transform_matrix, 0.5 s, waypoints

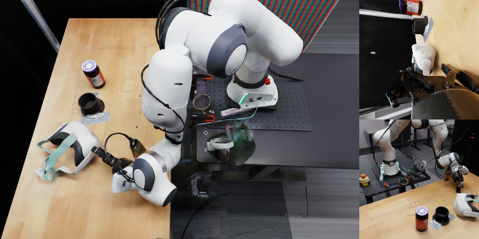R 567 342 61, 85 -45 -27, -24 14 -96, 88. Camera 237 600 904, 3 -45 -89, -100 -6 -1
matrix: -0.472 -0.236 0.849 0.567 -0.882 0.141 -0.451 0.342 -0.013 -0.961 -0.275 0.061; gripper: 0.088

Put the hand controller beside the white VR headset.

matrix: -0.506 -0.226 0.833 0.546 -0.863 0.135 -0.488 0.337 -0.002 -0.965 -0.263 0.106
